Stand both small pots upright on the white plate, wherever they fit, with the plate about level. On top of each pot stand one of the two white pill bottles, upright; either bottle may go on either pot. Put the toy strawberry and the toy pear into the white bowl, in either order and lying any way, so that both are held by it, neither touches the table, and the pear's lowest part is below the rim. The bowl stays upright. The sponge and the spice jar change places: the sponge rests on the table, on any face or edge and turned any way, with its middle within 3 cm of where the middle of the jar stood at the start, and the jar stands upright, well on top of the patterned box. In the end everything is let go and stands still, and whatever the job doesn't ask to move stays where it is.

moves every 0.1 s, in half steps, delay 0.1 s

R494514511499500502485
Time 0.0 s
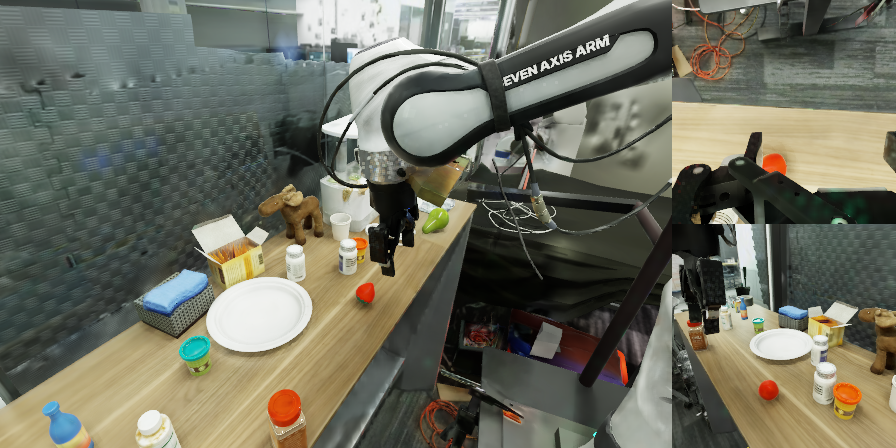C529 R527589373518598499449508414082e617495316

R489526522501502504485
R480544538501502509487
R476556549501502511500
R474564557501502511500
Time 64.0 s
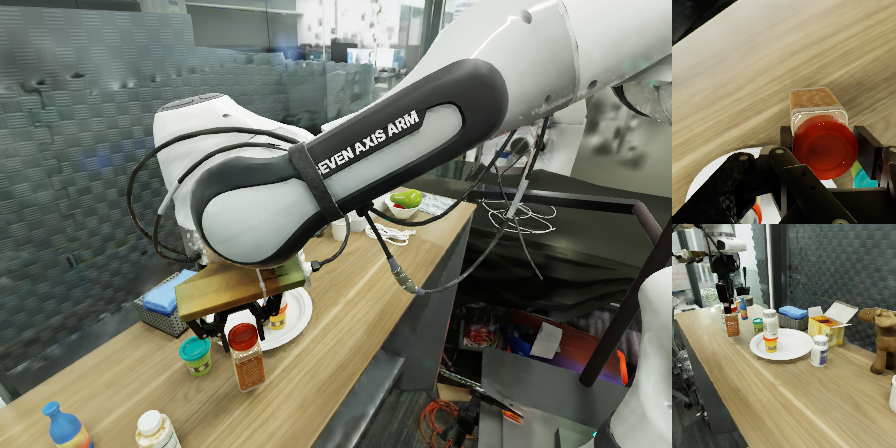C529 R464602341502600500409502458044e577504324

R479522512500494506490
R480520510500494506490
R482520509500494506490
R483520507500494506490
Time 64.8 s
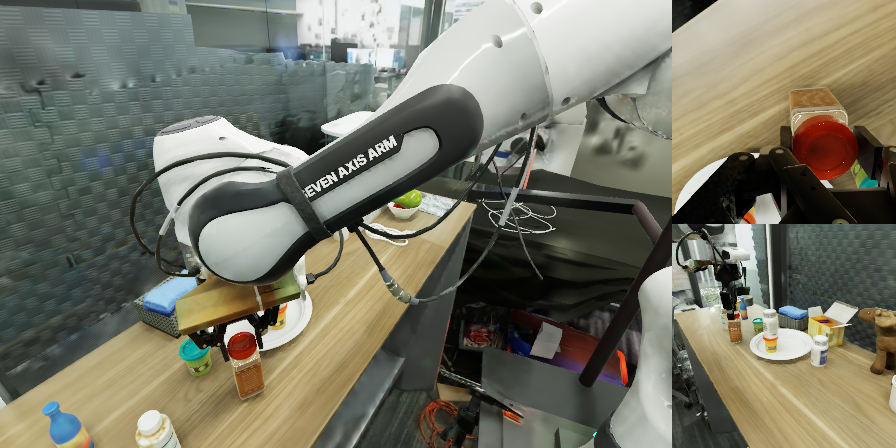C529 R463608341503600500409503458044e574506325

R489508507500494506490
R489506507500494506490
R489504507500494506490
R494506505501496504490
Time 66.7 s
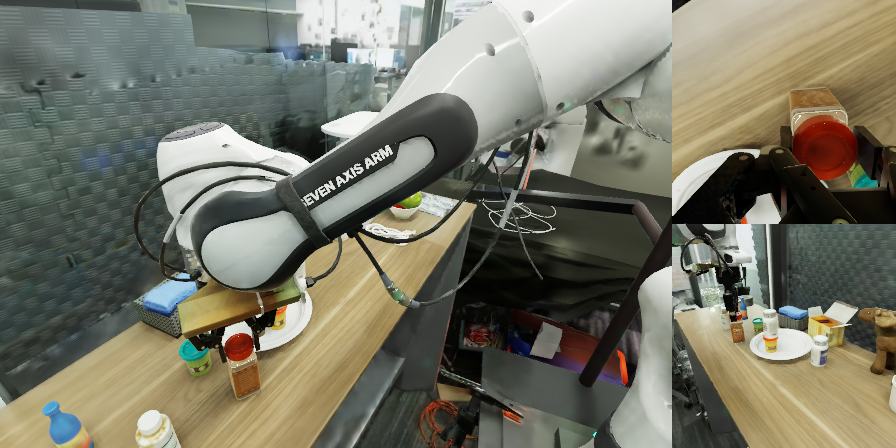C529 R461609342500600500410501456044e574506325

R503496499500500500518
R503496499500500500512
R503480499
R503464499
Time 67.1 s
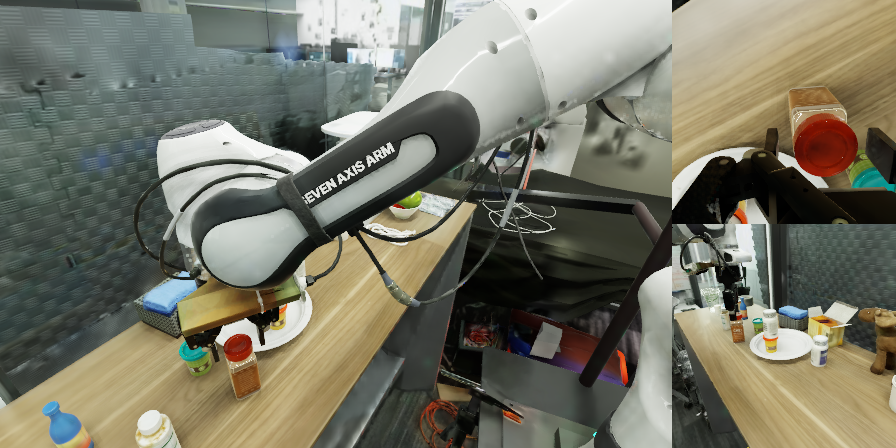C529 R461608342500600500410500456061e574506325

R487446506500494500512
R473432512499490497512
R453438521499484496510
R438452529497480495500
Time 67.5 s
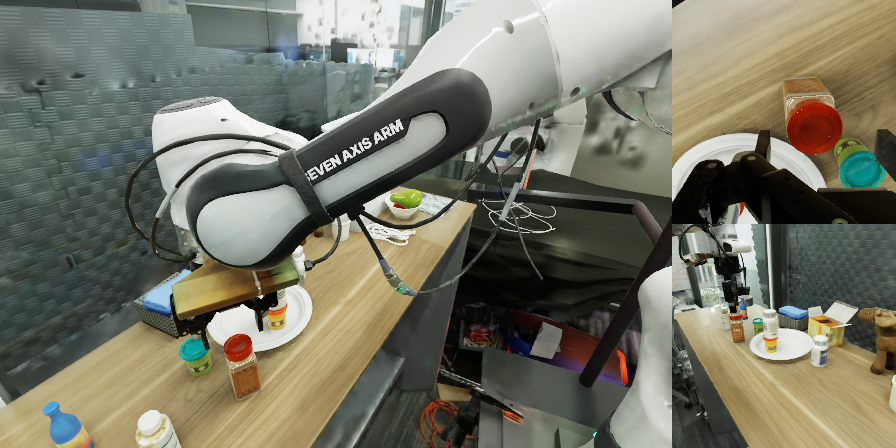C529 R459601343498600501411498453073e575505325

R424480535497476495500
R412504539498474493500
R408528540498474493500
R407542542498476493500
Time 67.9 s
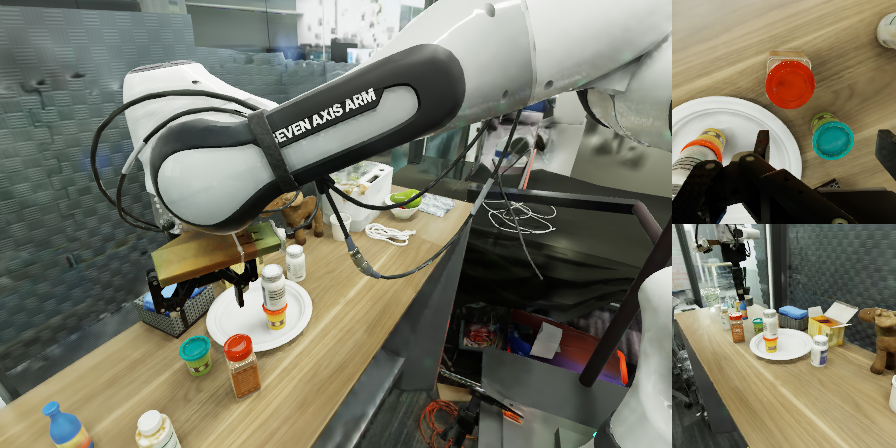C529 R451594347497600501417498444073e570508326

R418558539498480493500
R432564535498482493500
R451558528498488493500
R468552521498492493500
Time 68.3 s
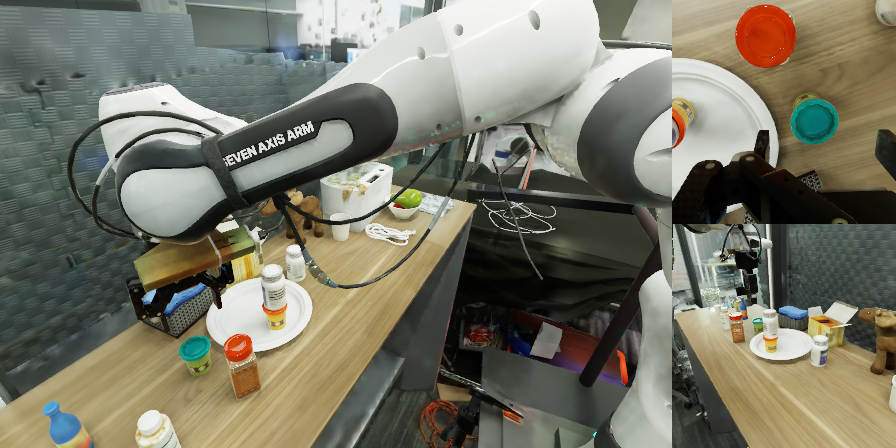C529 R441601350498600500423498436073e560516329

R480544517500494494500
R486540512499496496500
R488536511
R488528511
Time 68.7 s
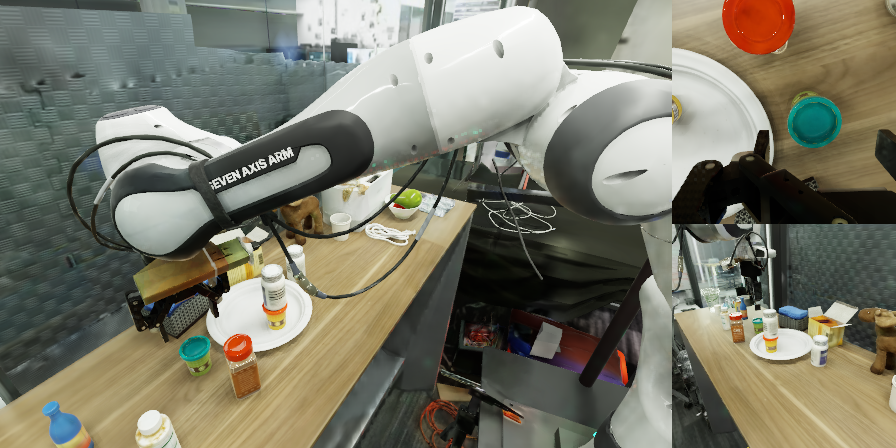C529 R439607351499600500424499435073e556520330

R488528511
R486528512
R486532512
R488534513
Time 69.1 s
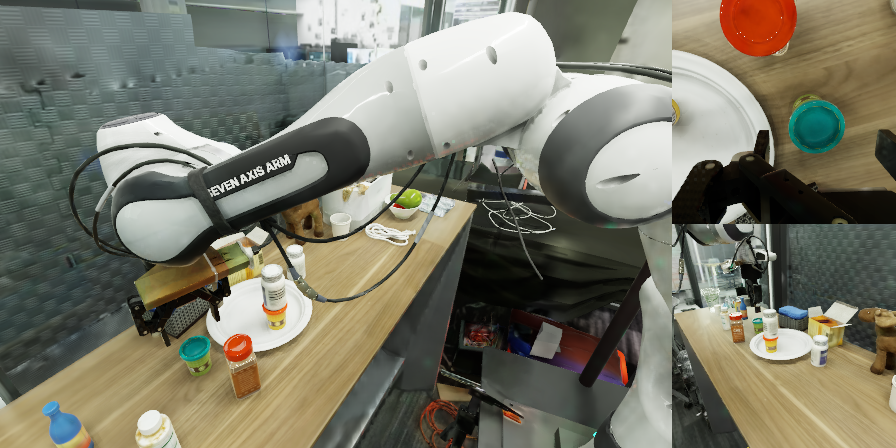C529 R439609351500600500424500435073e556521330

R488532511
R490528512
R490522512
R492518512
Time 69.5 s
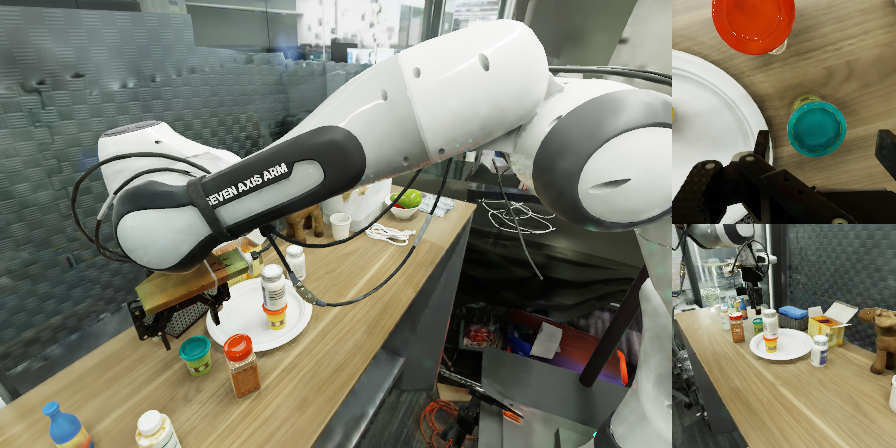C529 R439611351500600499424500435073e555521330

R492516512
R492516512
R492516512
R493514508
R492510506
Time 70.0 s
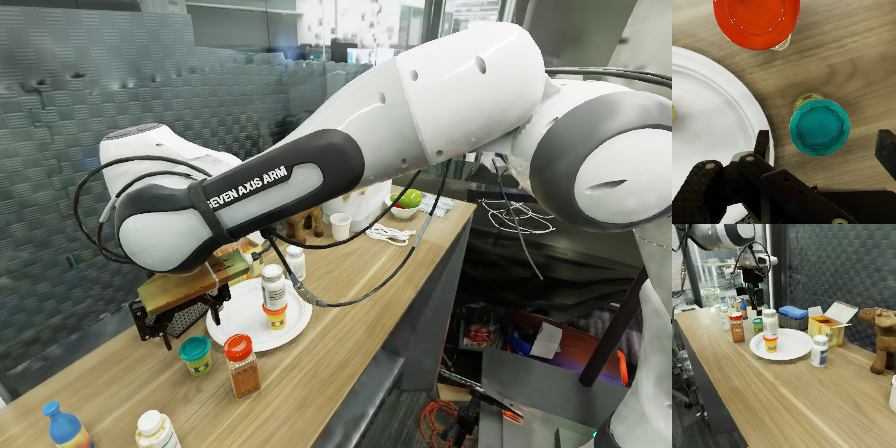C529 R439612352500600500425500434073e554522331

R493504502
R494498500
R494496498
R498496499
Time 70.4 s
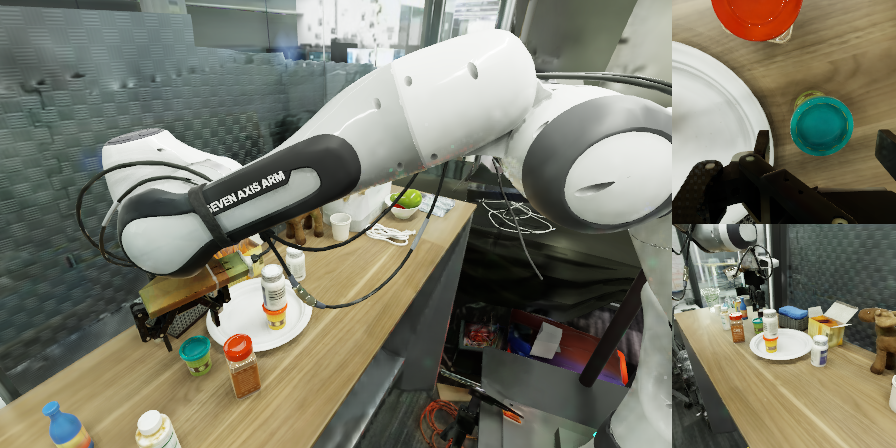C529 R438614353500600500425500434073e554523332

hold
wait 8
R503514497
R502528494
R502526494
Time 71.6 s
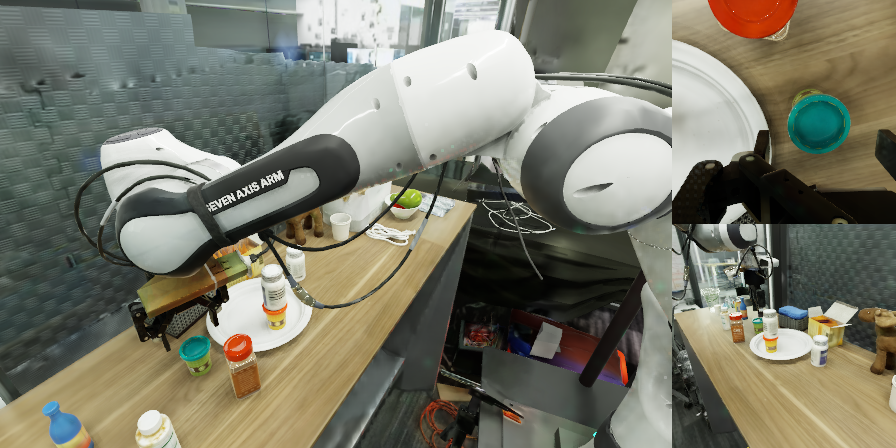C529 R437614353500600500425500434073e553523332

R499532496
R497530495
R497528497
R495524496
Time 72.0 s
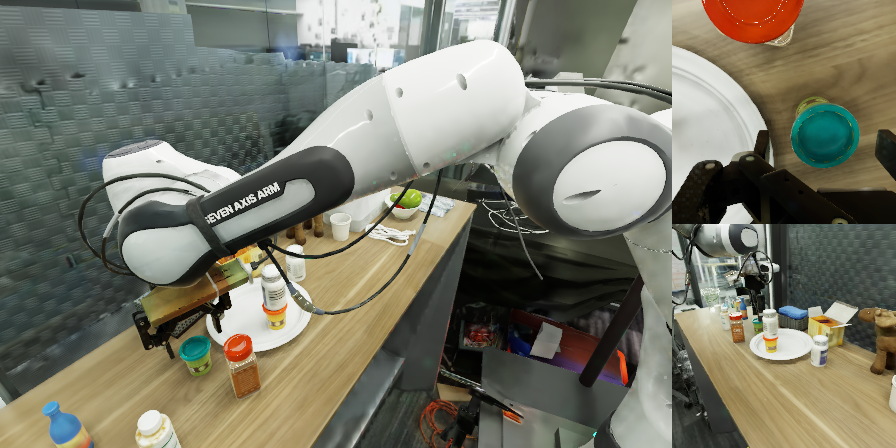C529 R438618353502600499425501434073e552525332

R495524496
R495524496
R495524496
R497520497
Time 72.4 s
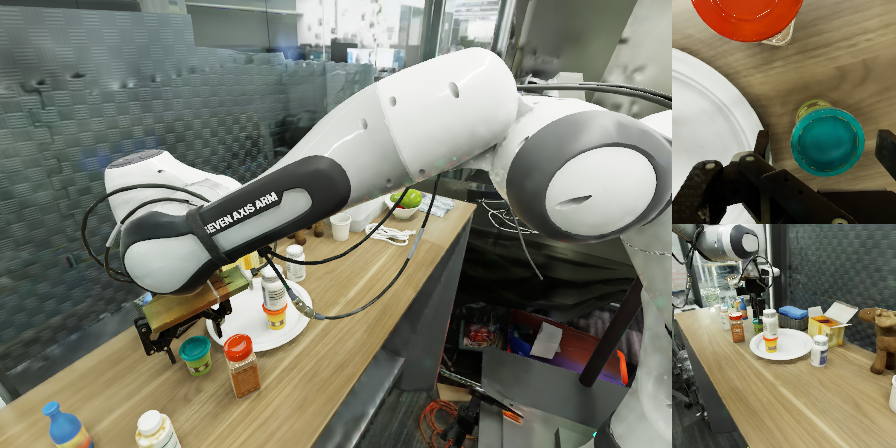C529 R438621353502600499425501434073e551526332

R497514497
R497510497
R497506497
R497504497
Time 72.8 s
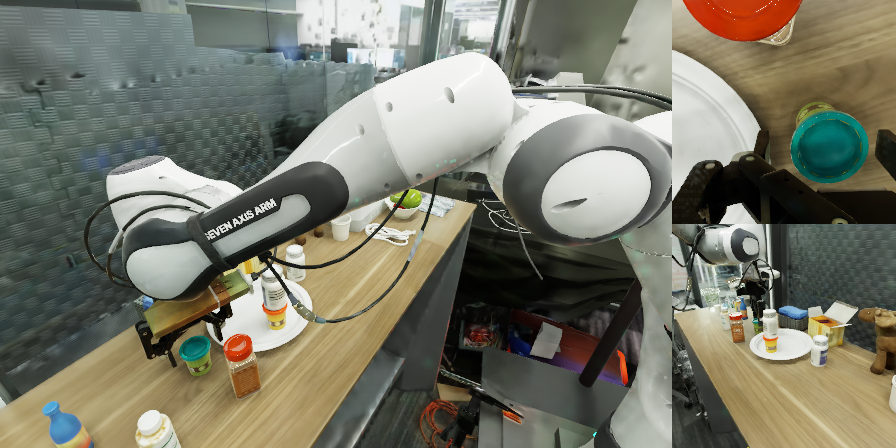C529 R438623352502600499425501434073e551526332

R497506497503500505460
R497506497503500505460
R501506496501500503460
R503502497501502503460
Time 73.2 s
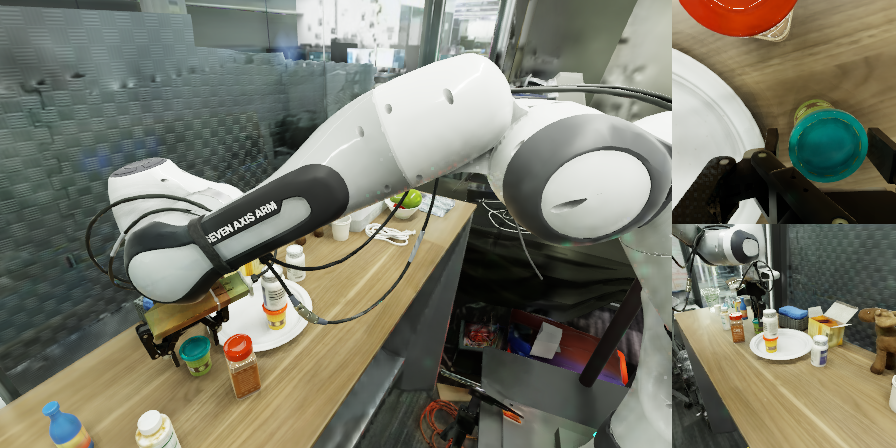C529 R437624353501600499425500434057e551526332

R503498497500502500460
R505498497500502500460
R505498497500502500460
R505498497500502500460
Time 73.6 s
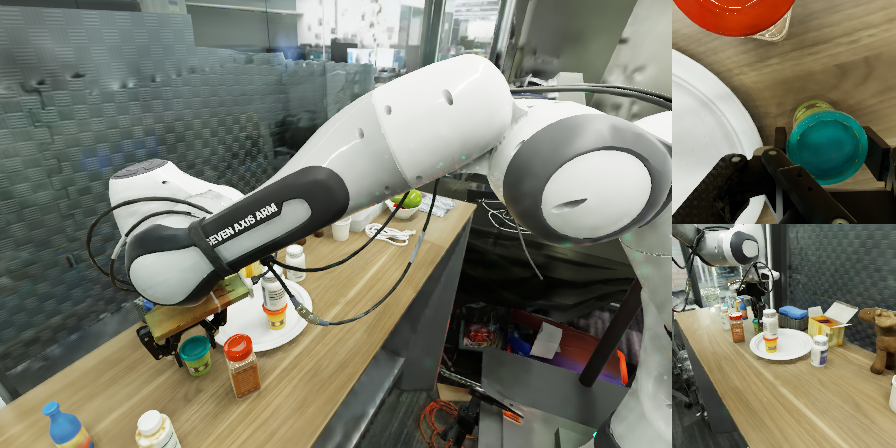C529 R437624353500600499425500433051e551526332

R505498497
R505498497
R503498497
hold
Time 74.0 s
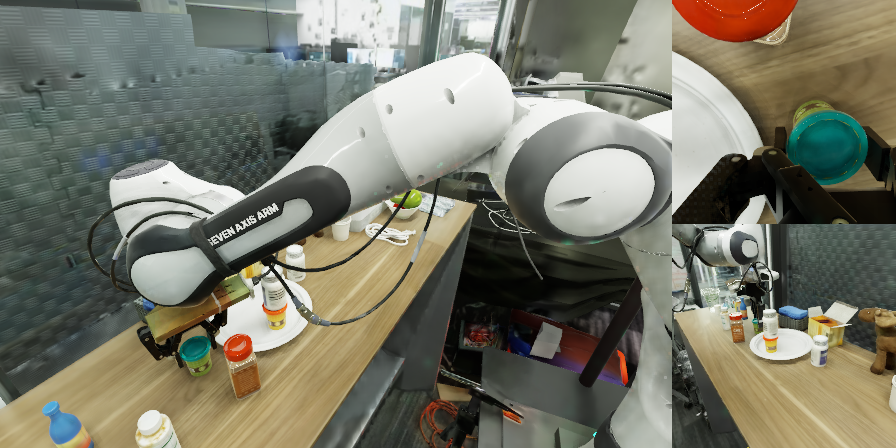C529 R437624352500600500425500434051e551526332

hold
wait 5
R499476502
R499454502
R497432522
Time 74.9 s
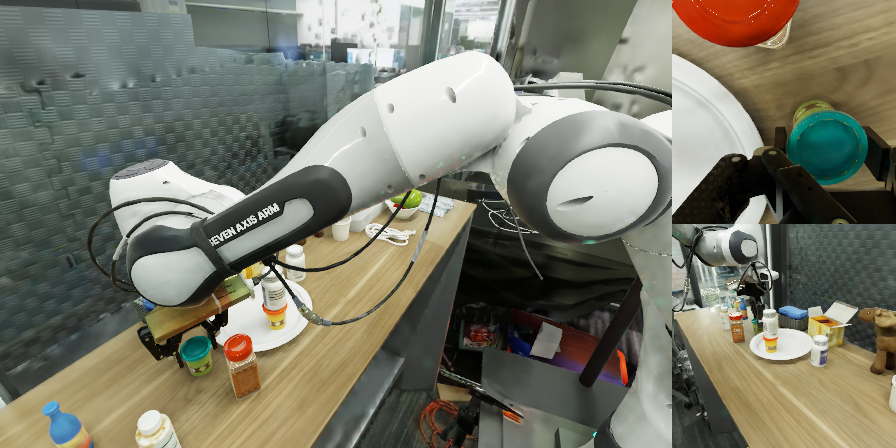C529 R437623352500600500425500434051e552525332

R498418539
R501428563
R502444578
R508468587497496497490
